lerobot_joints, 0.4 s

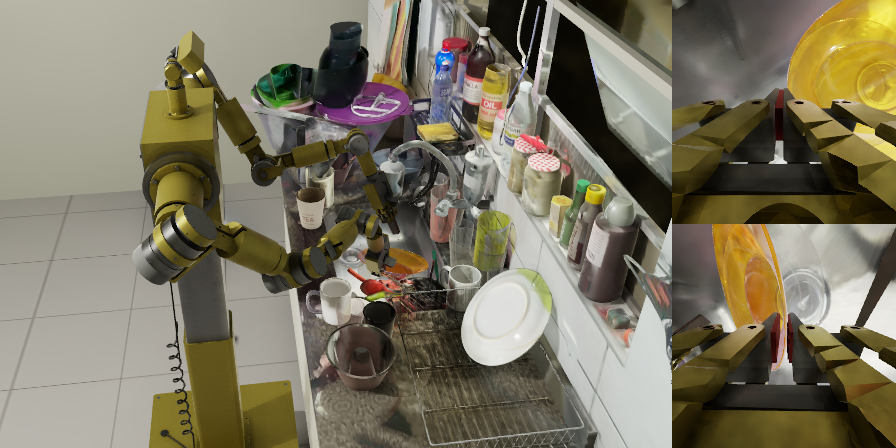R joints -48 111 -161 40 40 -45 -91, 543 103 86, 20 50 -84, -47 -70 -53, 7. L joints -120 -109 86 -74 7 81 32, 629 306 94, 36 -22 -91, -55 -83 -1, 0. Camera 160 -1614 1462, 11 82 -56, 99 -14 0
{"right_j1.pos": -48.5, "right_j2.pos": 111.3, "right_j3.pos": -161.2, "right_j4.pos": 40.2, "right_j5.pos": 39.8, "right_j6.pos": -44.7, "right_j7.pos": -90.5, "right_grip.pos": 8, "left_j1.pos": -119.6, "left_j2.pos": -109.1, "left_j3.pos": 86.3, "left_j4.pos": -74.0, "left_j5.pos": 6.8, "left_j6.pos": 81.5, "left_j7.pos": 31.5, "left_grip.pos": 0}

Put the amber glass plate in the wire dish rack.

{"right_j1.pos": -47.4, "right_j2.pos": 111.3, "right_j3.pos": -161.1, "right_j4.pos": 52.9, "right_j5.pos": 34.0, "right_j6.pos": -59.6, "right_j7.pos": -76.1, "right_grip.pos": 0, "left_j1.pos": -119.6, "left_j2.pos": -109.1, "left_j3.pos": 86.3, "left_j4.pos": -74.0, "left_j5.pos": 6.8, "left_j6.pos": 81.5, "left_j7.pos": 31.5, "left_grip.pos": 0}
